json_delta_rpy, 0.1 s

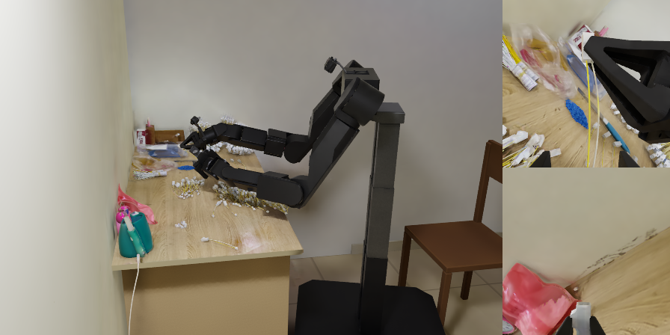R 672 -88 188, 84 47 -25, 21 -72 -66, 9. L 596 -28 157, 67 -74 -4, -53 -52 67, 37. Camera 123 1777 798, 13 -93 -34, -99 -14 0

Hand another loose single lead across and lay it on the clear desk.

{"right": {"grip": 0.00}, "left": {"position": {"x": 4.1, "y": -6.5, "z": 0.4}, "rotation": {"roll": -0.1, "pitch": -0.3, "yaw": 0.1}, "grip": 0.29}}
